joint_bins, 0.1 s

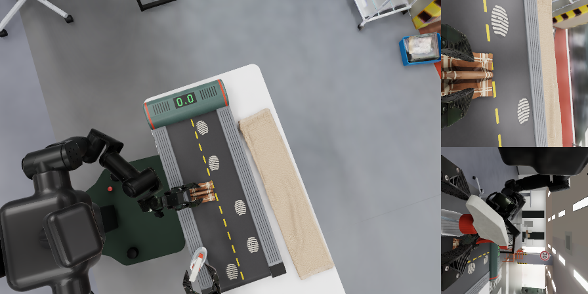R joints 95 -111 -45 -80 -94 -55 87, 332 -247 242, -15 99 -5, 99 15 0, 70. L joints -6 20 -45 -124 54 41 70, 408 12 80, 77 -3 -64, -5 -100 -1, 44. Camera 490 21 1477, 4 12 -99, 97 -25 1

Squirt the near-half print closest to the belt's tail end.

128 128 128 128 128 128 128 189 128 128 128 128 128 128 128 122
